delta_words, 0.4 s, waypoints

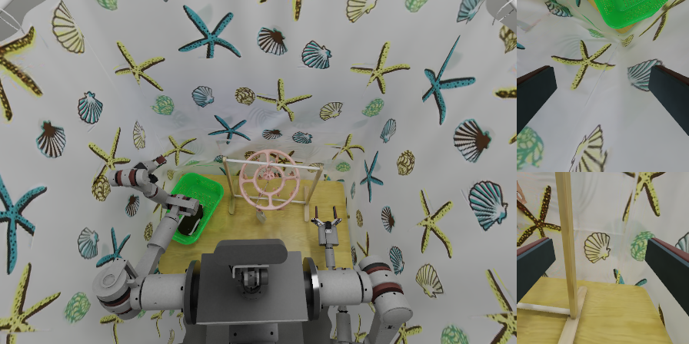R 336 1220 518, 3 -1 100, 100 -9 -3, 78. L -401 913 551, -2 81 59, -77 37 -52, 78. Camera 1450, 1 86 51, 100 -1 0

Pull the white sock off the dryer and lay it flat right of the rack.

R left 151 down 41 near 37 ccw 25 tipleft 2 L right 0 tipaway 0
